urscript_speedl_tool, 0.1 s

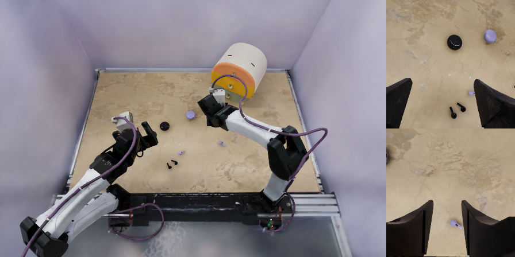R 120 845 516, 14 73 67, 99 -14 -6, 41. L -198 782 396, 3 50 87, 93 -33 15, 90. Camera 951, 1 87 49, 100 -1 0

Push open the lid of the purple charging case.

speedl(in_tool([0.059, -0.040, 0.074, 1.06, 0.11, -0.95]), a=5) # right
rq_move(72) # right
speedl(in_tool([0.000, 0.000, 0.000, 0.00, 0.00, 0.00]), a=5) # left
rq_move(0) # left
